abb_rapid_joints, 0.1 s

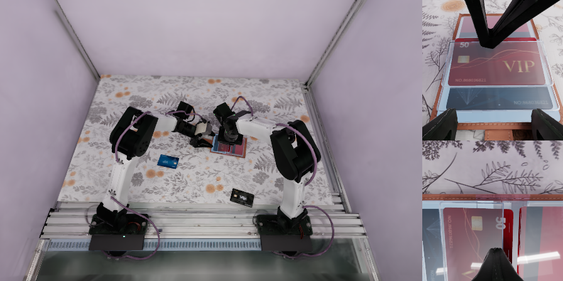R joints 33 113 75 -39 9 41, 354 -110 31, 26 -3 -97, -17 -99 -2, 0. L joints -26 135 82 -10 59 59, 365 -33 15, -16 -87 -46, -98 18 0, 58. Camera -110 4 850, 49 -4 -87, 0 -100 4
T_ROB_R: MoveAbsJ [33.5,113.3,74.7,-39.3,9.3,41.4], vmax, fine, tool0;
T_ROB_R: g_MoveTo 0.0;
T_ROB_L: MoveAbsJ [-26.4,134.7,82.0,-10.0,58.6,59.2], vmax, fine, tool0;
T_ROB_L: g_MoveTo 58.2;

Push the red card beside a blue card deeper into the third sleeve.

T_ROB_R: MoveAbsJ [34.2,116.0,76.0,-40.2,10.0,42.5], vmax, fine, tool0;
T_ROB_L: MoveAbsJ [-26.5,134.7,82.1,-11.1,57.9,59.1], vmax, fine, tool0;
T_ROB_L: g_MoveTo 57.9;
